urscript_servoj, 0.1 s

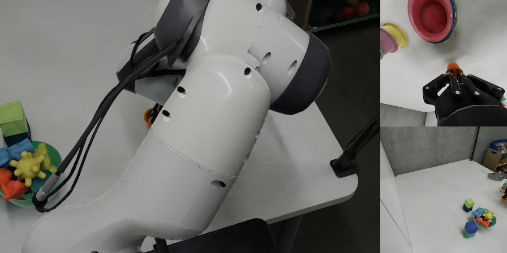R joints -58 49 30 -121 -4 165 -88, 530 -185 66, 20 31 -93, -82 57 1, 11. Camera -251 -8 1152, 55 -19 -81, -32 -95 0
servoj([-1.0131, 0.8584, 0.5204, -2.1146, -0.0648, 2.8808, -1.5414])
rq_move(223)

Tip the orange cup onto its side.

servoj([-1.0062, 0.8676, 0.5162, -2.1077, -0.0644, 2.8872, -1.5323])
rq_move(157)
